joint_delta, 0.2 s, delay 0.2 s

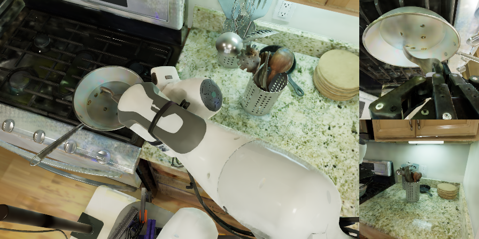R joints 80 -34 -56 -163 29 162 -88, 350 275 209, 5 66 -75, -100 8 0, 6. Camera 43 -2 964, 39 16 -91, 39 -92 0

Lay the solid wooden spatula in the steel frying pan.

R594507383449564608401494
